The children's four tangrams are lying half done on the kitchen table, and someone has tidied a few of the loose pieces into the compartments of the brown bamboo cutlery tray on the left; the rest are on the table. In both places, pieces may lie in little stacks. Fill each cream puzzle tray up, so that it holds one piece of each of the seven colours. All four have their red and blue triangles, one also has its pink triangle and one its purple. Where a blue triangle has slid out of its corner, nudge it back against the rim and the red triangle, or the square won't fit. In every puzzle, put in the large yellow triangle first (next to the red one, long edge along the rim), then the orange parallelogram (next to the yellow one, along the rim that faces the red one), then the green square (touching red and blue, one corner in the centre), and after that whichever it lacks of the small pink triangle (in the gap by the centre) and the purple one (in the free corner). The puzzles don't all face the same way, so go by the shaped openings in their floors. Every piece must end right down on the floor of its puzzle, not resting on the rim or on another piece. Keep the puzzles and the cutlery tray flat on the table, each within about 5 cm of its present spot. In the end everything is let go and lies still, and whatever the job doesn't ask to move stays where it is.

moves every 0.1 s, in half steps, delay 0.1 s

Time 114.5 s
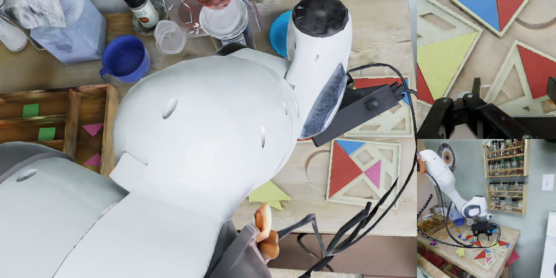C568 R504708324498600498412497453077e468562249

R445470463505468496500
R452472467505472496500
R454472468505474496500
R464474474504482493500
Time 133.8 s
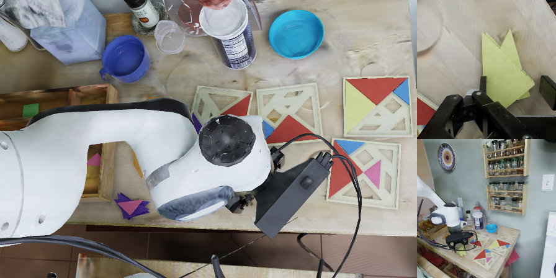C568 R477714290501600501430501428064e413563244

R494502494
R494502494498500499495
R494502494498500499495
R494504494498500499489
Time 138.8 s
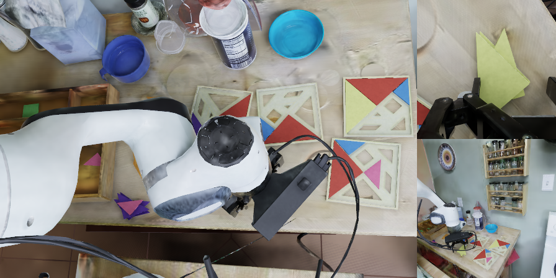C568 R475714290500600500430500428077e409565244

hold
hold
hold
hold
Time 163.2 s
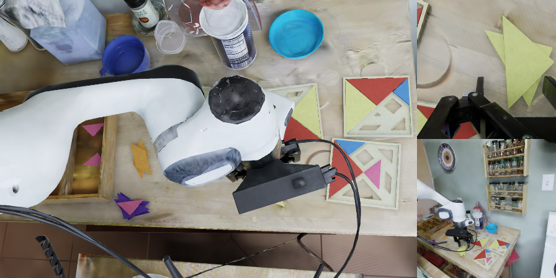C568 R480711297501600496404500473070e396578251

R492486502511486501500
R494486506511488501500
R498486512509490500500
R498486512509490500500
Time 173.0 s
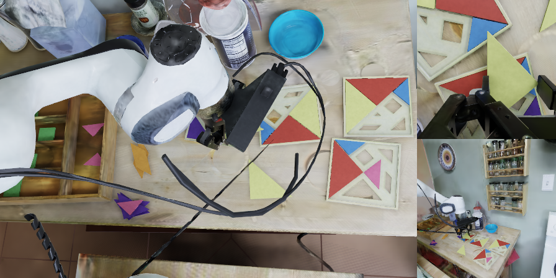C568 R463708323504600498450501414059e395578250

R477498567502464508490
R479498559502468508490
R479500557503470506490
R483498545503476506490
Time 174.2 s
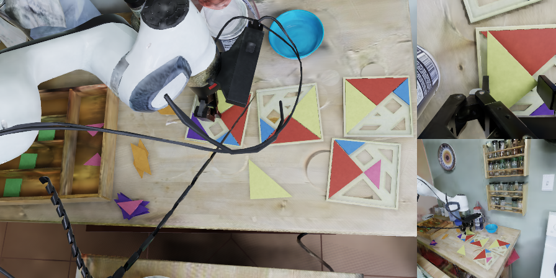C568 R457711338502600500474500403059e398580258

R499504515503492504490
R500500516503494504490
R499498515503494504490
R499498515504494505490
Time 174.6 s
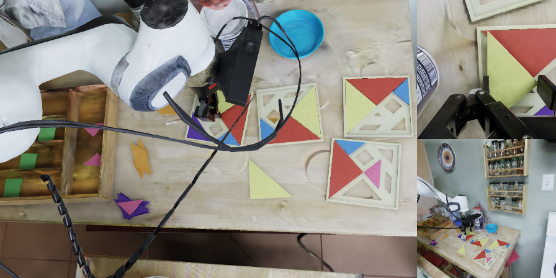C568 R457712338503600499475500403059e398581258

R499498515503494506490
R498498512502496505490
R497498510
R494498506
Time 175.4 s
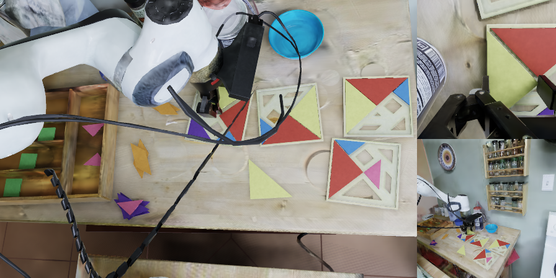C568 R457711340501600500477500403059e399581260

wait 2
R499504497
R499510497
R500512496
R503514495
R506510497
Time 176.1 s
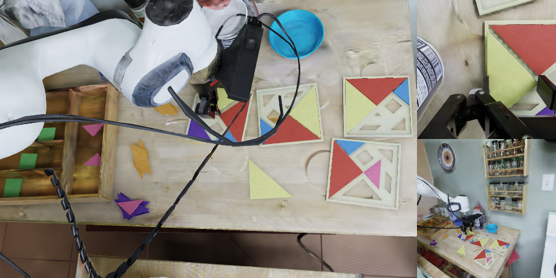C568 R456712340500600500477499403059e399582260

R508508498
R509504500
R509504500
R509504500
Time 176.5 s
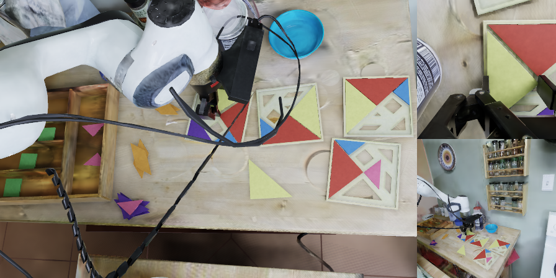C568 R456713340499600499477499403059e399582260

R507504499
R507502499
R506502501
R506502501
R504502500
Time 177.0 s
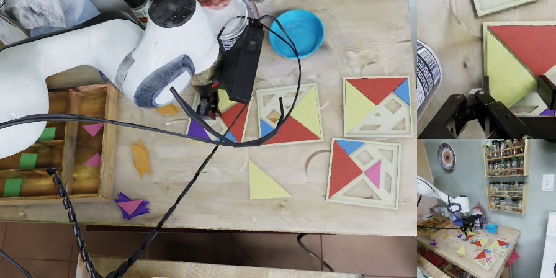C568 R457713340499600499477499403059e399582261

R504502500
hold
hold
hold
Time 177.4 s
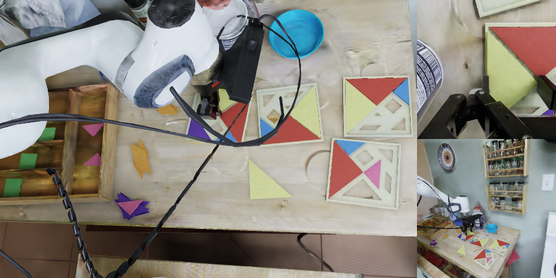C568 R457713340500600500477500403059e399582261

hold
hold
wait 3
R498502499500500500514
R498504499
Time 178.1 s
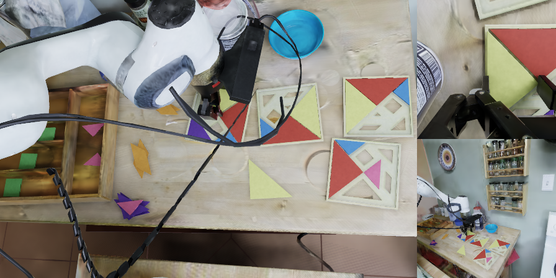C568 R457714340500600500477500403059e399582261

R500504500
R501502498500500500496
R503502499500500500490
R503502499500500500493
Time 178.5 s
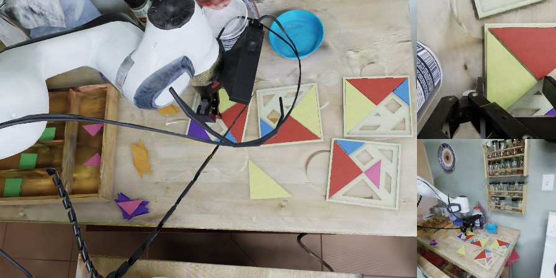C568 R457714340500600500477500403066e398582261

R501500498
R500500496
R499500493
R498500492
R497500489
R496500486
R495500488
R493500487
R493502487
R493504487
R493504487
R493504487
R493504487
R493504487
R493504487
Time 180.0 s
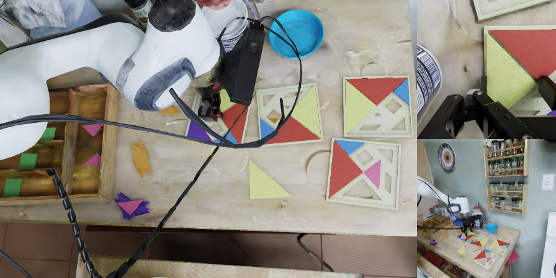C568 R458714340501600500477501403063e398582261

R493504487
R493504487
R493504487
R493504487
R493504487
R495504488
R493504487
R493504487
R497498494
R498494499
R498488499
R498484499
R498478499
R498472499
R498474499
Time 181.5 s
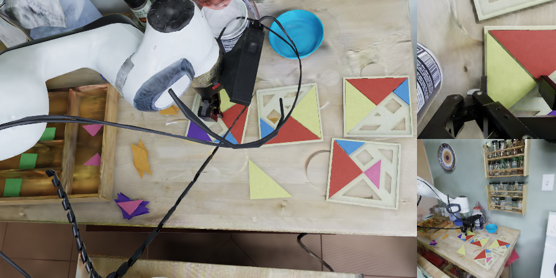C568 R458714340501600501477501403063e398582261

R496476498
R497480496
R496480495
R497480496
R495480497
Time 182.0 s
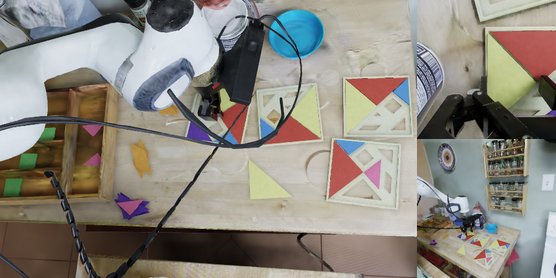C568 R458713340502600501477502403063e398582260

R495482497
R494488499
R496494500
hold
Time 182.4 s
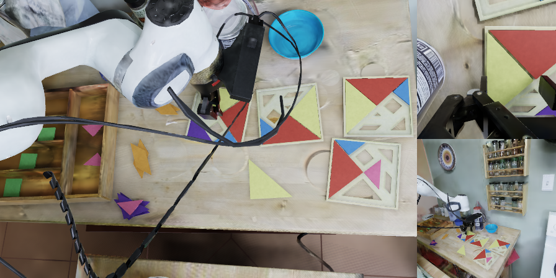C568 R458711340500600500478500402063e399581259

hold
hold
hold
hold
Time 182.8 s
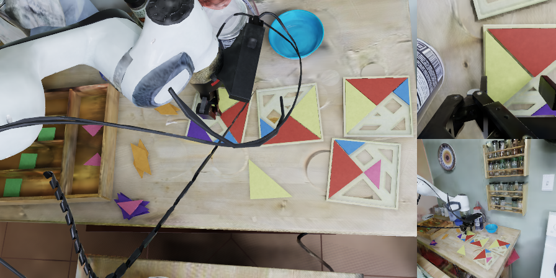C568 R457711340500600500477500403063e399580259

R499508502
R498512504
R500518504
R499522506
R502524505
R505522507
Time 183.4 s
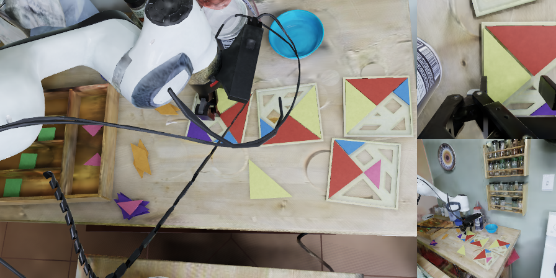C568 R456711339500600499477499403063e399580259

R509520509
R509516512
R509514512
R509514514
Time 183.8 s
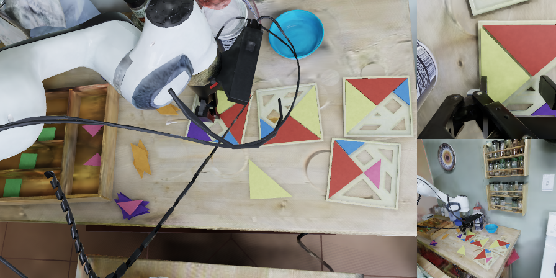C568 R456712338499600498477498403063e399581260

R509514514
R509512514
R509508514
R506504510
R503504504
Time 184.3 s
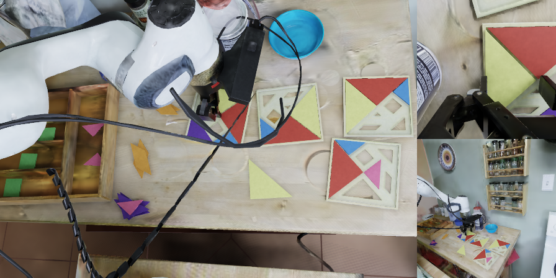C568 R457714340500600499476499403063e399582261

hold
hold
hold
hold
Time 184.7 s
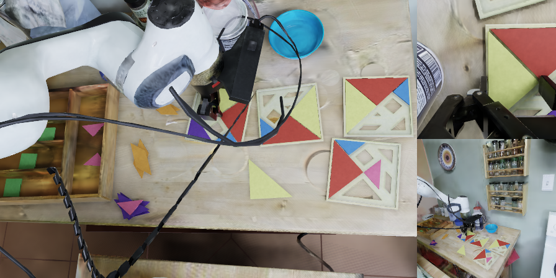C568 R457714340501600500476500403063e398583261

hold
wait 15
R499496497
R499496497
hold
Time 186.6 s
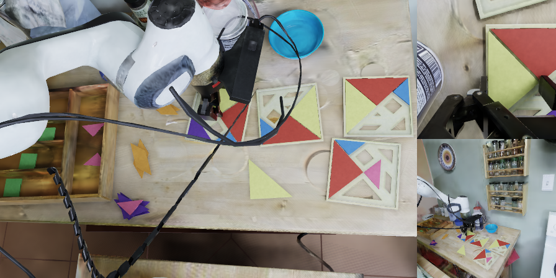C568 R457714340500600500477500403063e398583261

hold
hold
hold
hold
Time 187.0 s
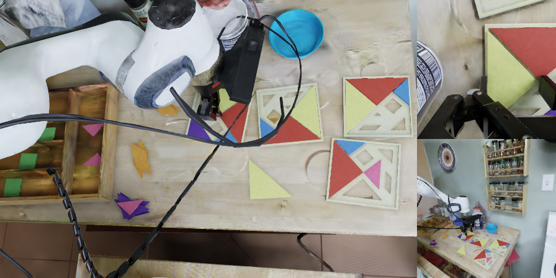C568 R457714340500600500477500403063e399582261

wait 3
R504502502
R504502502
R504502502
R504502502
R504502502
R504502502
R504502502
R504502502
R504502502
hold
hold
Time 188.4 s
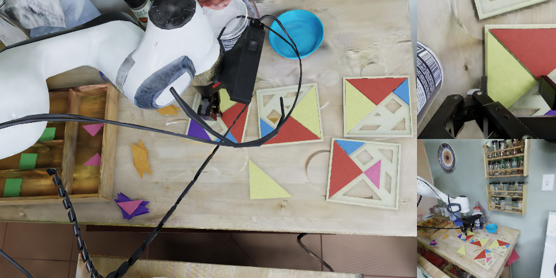C568 R457714340500600500477500403063e399582261

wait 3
R498502504
R498504504
R498504504
hold
hold
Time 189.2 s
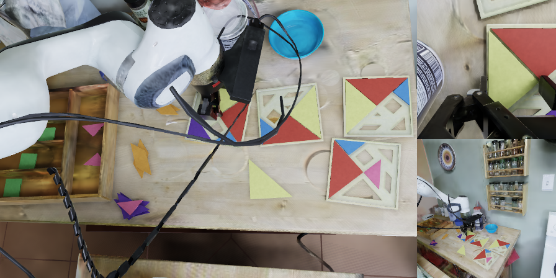C568 R457714340500600500477500403063e399582261

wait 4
R497500496
R498500495
R497500494
R498498492
R497498489
R498498487
R496498486
R497498485
R496498482
R496498482
R496498482
R496498482
R496500482
R495500484
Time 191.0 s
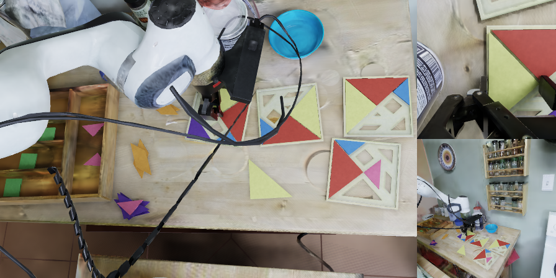C568 R458714340501600500477500403063e398583261

R494502486
R495502488
R497502494
R497502496
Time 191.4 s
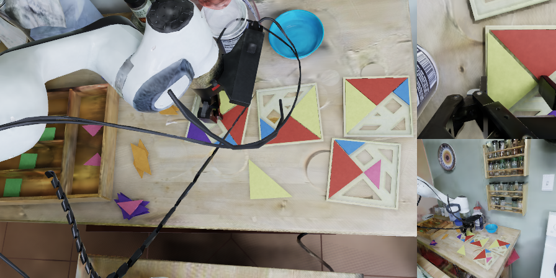C568 R457714339501600500477500403063e398582260

R497502496
R496502498
R496502498
hold
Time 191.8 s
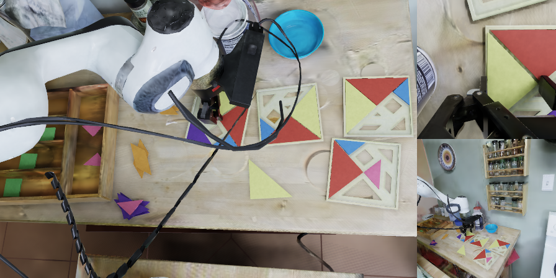C568 R457714338501600500477500403063e398582260

hold
hold
hold
R499498502
R500494500
R500494500
R500496500
R501496503
R501496503
R501496503
R501496503
R501496503
R501496503
R501496503
R501496503
R501496503
R501496503
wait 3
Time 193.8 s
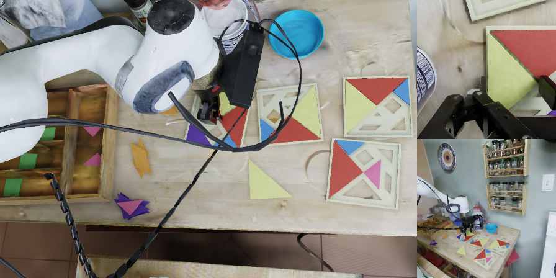C568 R457714338500600500477500403063e398582260

hold
R500500500
R499500497
R498500495
R499500493
R500500491
R499500488
R500500491
R500500491
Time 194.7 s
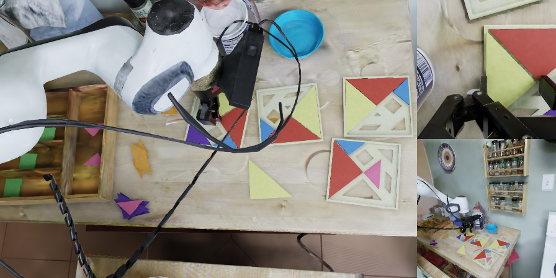C568 R457714337500600500477500403063e398581259

R501502494
R501502494
R503502495
R502500496
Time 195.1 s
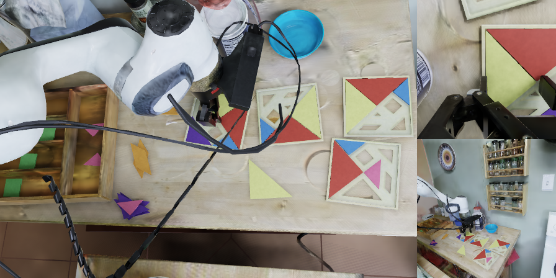C568 R457714337500600499477499403063e398581259

hold
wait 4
R502492501
R502484501
R505476491501500498514
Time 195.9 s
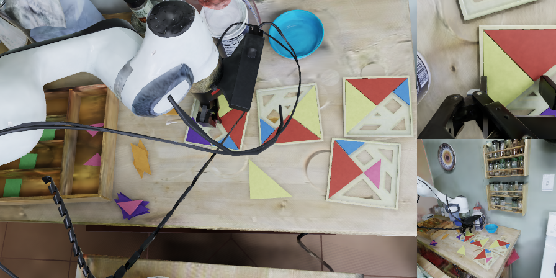C568 R457713336500600500477500403063e398581258

R507472483501502498514
R517474457500508500512
R523478437500516500500
R530486419498524499500
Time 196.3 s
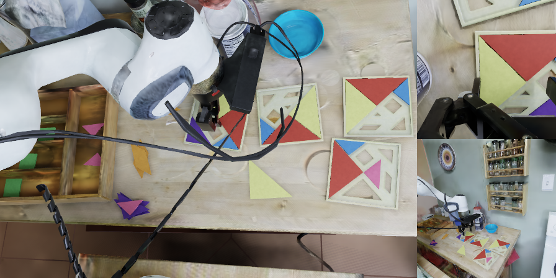C568 R459710333500600501475501403077e398578255

R534490412500532500500
R531492421500534500500
R529494425501538498500
R530496428503542499500
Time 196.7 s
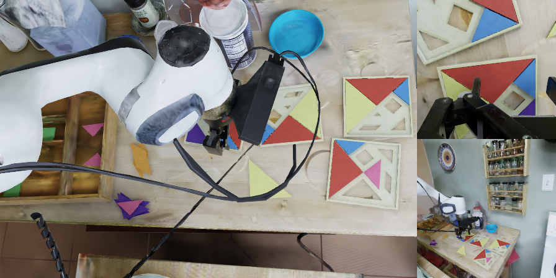C568 R464709319500600499464499407077e399574249

R528496436504540497500e504482468
R533498434505540498500
R533500438505540498500
R526498455506534497500
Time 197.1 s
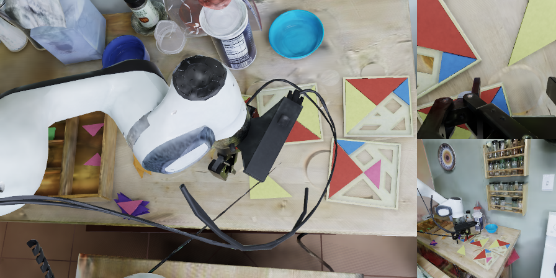C568 R469709306499600497448497414077e400572245

R526498464506530497500
R523496474506526497500
R525496479506524497500
R519492494507520495500
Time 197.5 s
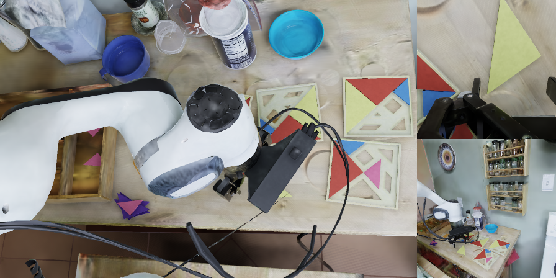C568 R472711296498600497439497421077e400570243

R518492501507516495500e489506494
R518492505506514494500
R520490506506514494500
R521490507506512494500
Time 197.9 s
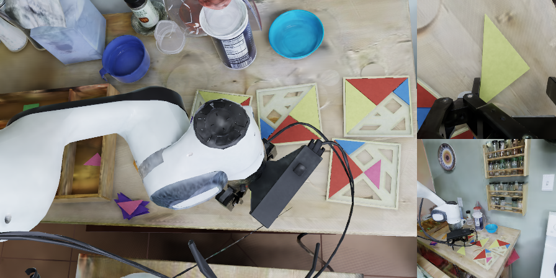C568 R473712292497600497435496424077e401570243

R521488511507512492500
R521488511507510492500
R521488511507510492500
R521488511507508492500
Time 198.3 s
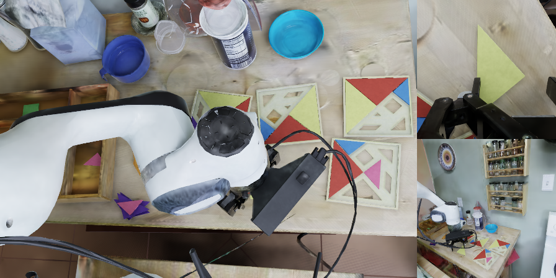C568 R474712289497600497433496426077e401570242

R518488517507508492500
R518486521507506492500
R516486525508506493500
R517486527508506493500
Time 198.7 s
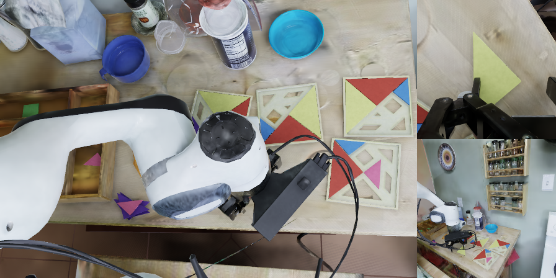C568 R474712288497600497432496427077e401570242

R517486527507506492500e481514501
R517486527507504492500e481514501
R514488525506504494500
R511490522505502496500
